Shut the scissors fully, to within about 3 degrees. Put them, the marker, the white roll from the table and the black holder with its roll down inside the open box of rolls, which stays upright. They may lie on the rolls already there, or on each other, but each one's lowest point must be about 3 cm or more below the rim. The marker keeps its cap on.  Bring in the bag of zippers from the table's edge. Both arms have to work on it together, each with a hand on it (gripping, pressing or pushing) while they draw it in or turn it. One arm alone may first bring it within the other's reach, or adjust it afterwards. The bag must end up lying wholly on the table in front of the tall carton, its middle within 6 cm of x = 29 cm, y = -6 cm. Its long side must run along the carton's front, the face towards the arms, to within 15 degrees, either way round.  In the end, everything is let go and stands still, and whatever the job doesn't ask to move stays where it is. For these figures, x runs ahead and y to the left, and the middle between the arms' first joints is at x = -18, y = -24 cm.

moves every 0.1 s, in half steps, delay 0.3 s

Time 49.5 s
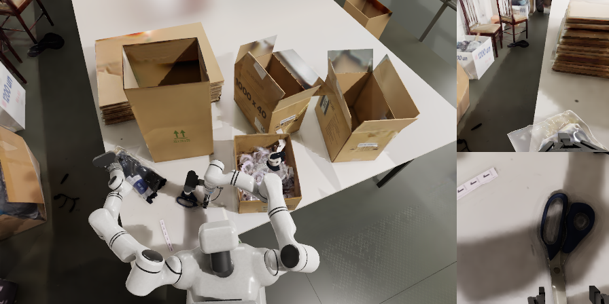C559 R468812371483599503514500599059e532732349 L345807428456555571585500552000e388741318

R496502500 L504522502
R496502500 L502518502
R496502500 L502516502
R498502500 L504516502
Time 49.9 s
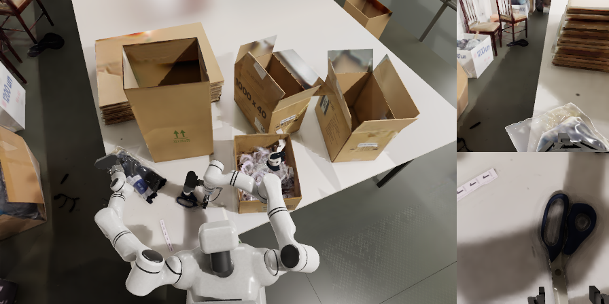C559 R467812370483599503515500599059e531732349 L345813428456555571585500552000e391744320

R498502500500502502500 L504518500
R498502500 L504520500
L506518498
L506514496
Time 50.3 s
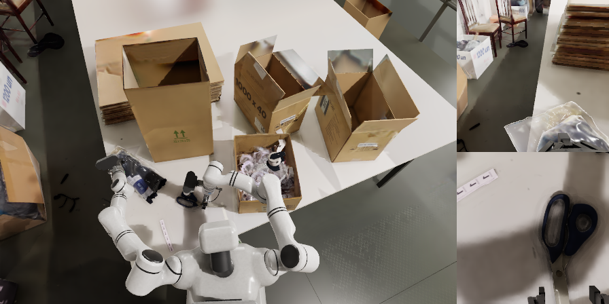C559 R467813370483599503515500599059e531733348 L345814429456554572585500552000e393745321

L504512494
L504510496
L504510496
L504510496
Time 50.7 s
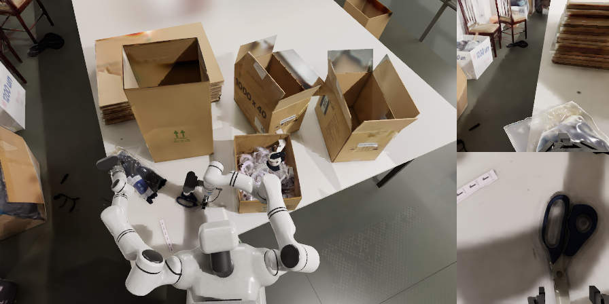C559 R467813370483598503516500599059e531733349 L345815429456554572585500552000e395746322

L504510496
L504510496
L504508496
L504508496
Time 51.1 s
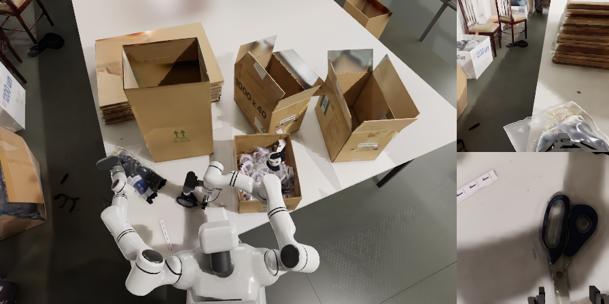C559 R467813370483598503516500599059e531733349 L345815429456555571585500552000e395746322

L504508496
L504508496
L504508496
L504508496
L504508496
R482524503 L502508496
R463548508 L502508496
R458560503 L504508496
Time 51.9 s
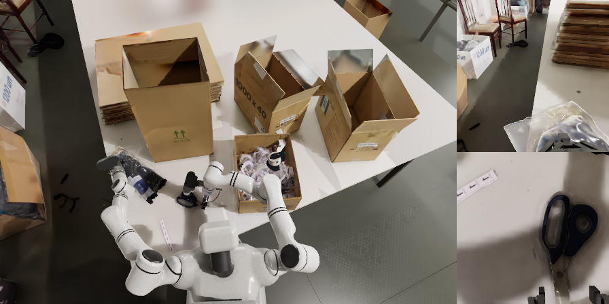C559 R467813370483598503516500599059e529734348 L345815429456555571585500552000e395746322

R472540498 L504508496
R488522495 L502508496
R488512499 L502508496
R482510501 L502508496
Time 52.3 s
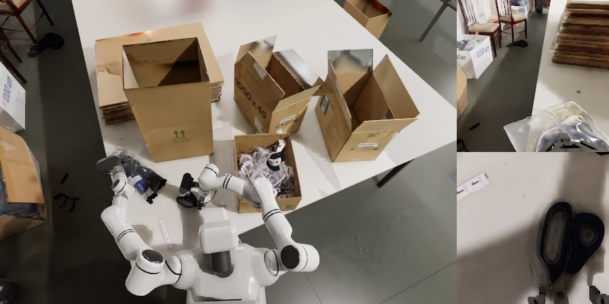C559 R460822371483598503516500599059e523735345 L345815429456555571585500552000e395746322

R482504499 L502508496
R486502497 L502508496
R494500498498498500460 L502508496
R496500498498498500460 L502508496
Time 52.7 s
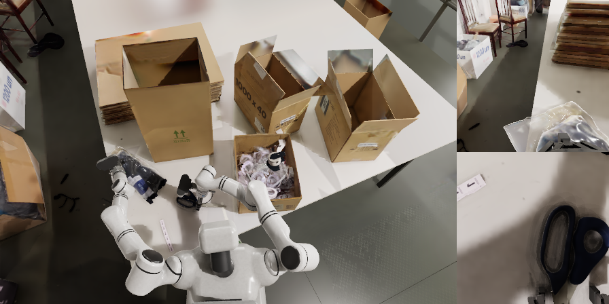C559 R458824372483598503516500599059e519736343 L345815429456555571585500552000e395746322

R500502498500500500468 L502508496
R498500496500500500479 L502508496
R498500498500500500479 L502508496
R500500500500500500479 L502508496
